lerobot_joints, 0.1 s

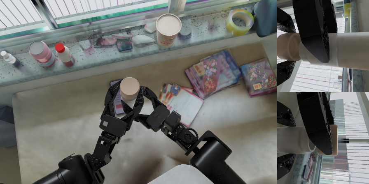R joints 16 -21 23 -124 -10 11 5, 435 -11 221, 82 57 -12, 57 -82 0, 63. L joints -33 48 -82 -112 -152 29 -38, 434 -22 314, 79 -58 22, 59 81 1, 62. Camera 190 12 1021, 29 -7 -95, -23 -97 0
{"right_j1.pos": 16.3, "right_j2.pos": -21.4, "right_j3.pos": 23.3, "right_j4.pos": -123.7, "right_j5.pos": -9.7, "right_j6.pos": 11.2, "right_j7.pos": 5.3, "right_grip.pos": 68, "left_j1.pos": -33.5, "left_j2.pos": 47.6, "left_j3.pos": -81.7, "left_j4.pos": -112.2, "left_j5.pos": -151.8, "left_j6.pos": 28.6, "left_j7.pos": -38.3, "left_grip.pos": 67}

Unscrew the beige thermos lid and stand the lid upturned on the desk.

{"right_j1.pos": 16.3, "right_j2.pos": -21.4, "right_j3.pos": 23.4, "right_j4.pos": -123.7, "right_j5.pos": -9.7, "right_j6.pos": 11.2, "right_j7.pos": 5.3, "right_grip.pos": 54, "left_j1.pos": -33.6, "left_j2.pos": 47.9, "left_j3.pos": -81.6, "left_j4.pos": -112.7, "left_j5.pos": -151.7, "left_j6.pos": 28.4, "left_j7.pos": -38.5, "left_grip.pos": 54}
